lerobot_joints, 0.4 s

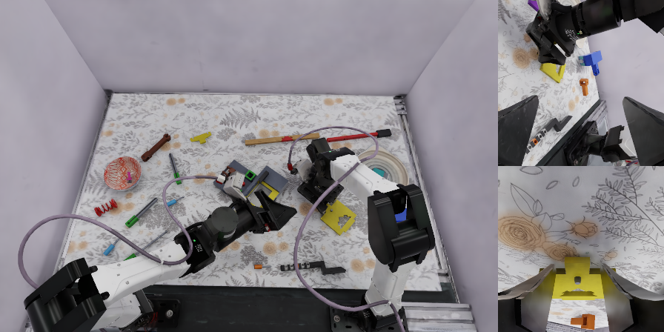R joints 18 116 77 -52 0 -30, 323 -220 16, 0 0 -100, 74 -67 0, 48. L joints -54 82 37 31 -4 -65, 240 -60 186, 63 -74 -24, -21 -45 87, 93. Camera -5 10 909, 46 2 -89, 2 -100 0
{"right_j1.pos": 17.5, "right_j2.pos": 116.2, "right_j3.pos": 77.3, "right_j4.pos": -51.7, "right_j5.pos": -0.3, "right_j6.pos": -30.0, "right_grip.pos": 52, "left_j1.pos": -54.3, "left_j2.pos": 81.9, "left_j3.pos": 37.4, "left_j4.pos": 30.7, "left_j5.pos": -3.9, "left_j6.pos": -64.8, "left_grip.pos": 100}

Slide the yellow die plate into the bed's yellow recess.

{"right_j1.pos": 17.5, "right_j2.pos": 116.2, "right_j3.pos": 77.3, "right_j4.pos": -51.6, "right_j5.pos": -0.3, "right_j6.pos": -30.0, "right_grip.pos": 6, "left_j1.pos": -54.3, "left_j2.pos": 81.9, "left_j3.pos": 37.4, "left_j4.pos": 30.7, "left_j5.pos": -3.9, "left_j6.pos": -64.8, "left_grip.pos": 100}
